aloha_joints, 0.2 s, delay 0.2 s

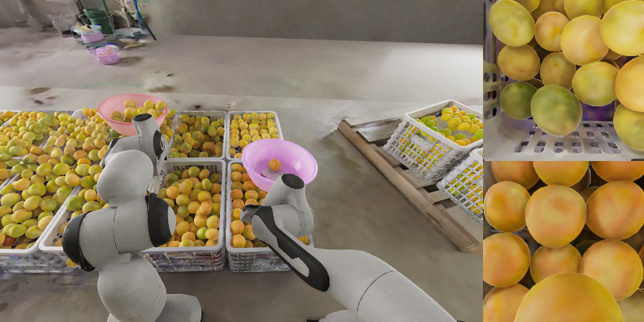R joints 5 -30 33 -145 32 123 58, 308 -6 344, -1 23 -97, 9 -97 -23, 55. L joints 5 8 12 -107 -3 117 149, 580 474 352, 4 0 -100, -100 -8 -4, 78. Camera -69 64 1083, 69 3 -72, 6 -100 1
[0.088, 0.139, 0.207, -1.868, -0.050, 2.047, 2.595, 1.00, 0.096, -0.518, 0.571, -2.527, 0.563, 2.142, 1.017, 0.70]

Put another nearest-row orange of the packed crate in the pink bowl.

[0.088, 0.139, 0.207, -1.868, -0.050, 2.047, 2.595, 0.99, -0.004, -0.428, 0.522, -2.219, 0.355, 1.887, 1.054, 0.63]
